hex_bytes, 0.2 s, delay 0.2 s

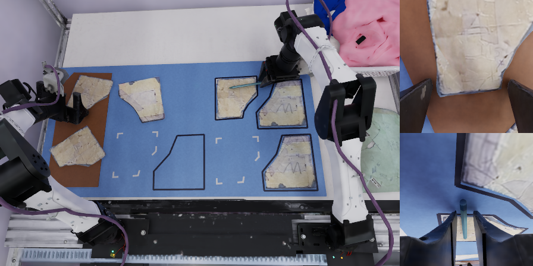R 154 831 465, -14 99 -3, 15 -1 -99, 19. L -472 826 390, 23 72 65, 94 0 -33, 88. Camera 849, -6 94 33, 100 7 0

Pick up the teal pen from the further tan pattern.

800800800800800800FFF7FD7FC7FD80980D7F42C3
